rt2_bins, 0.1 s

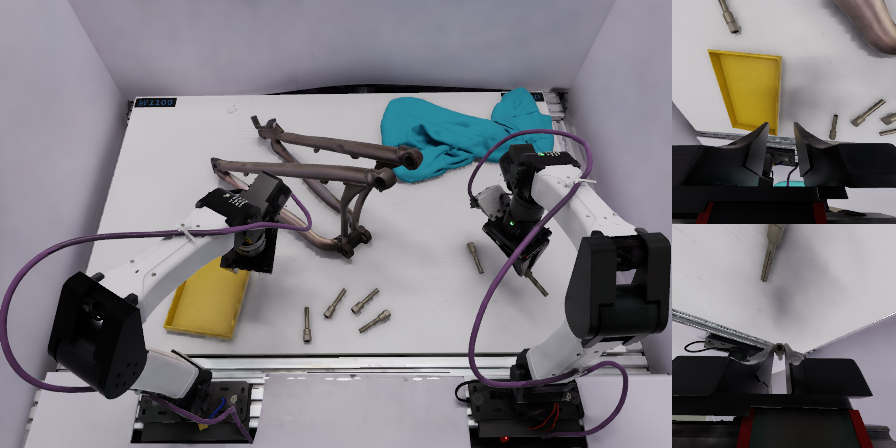R 231 -321 96, -8 -5 -100, 58 -81 0, 17. L 230 208 106, 30 14 -94, -8 -98 -17, 42. Camera -176 24 953, 51 1 -86, 0 -100 -2

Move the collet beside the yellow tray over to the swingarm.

0 128 128 128 128 128 128 255 136 134 128 125 127 133 130
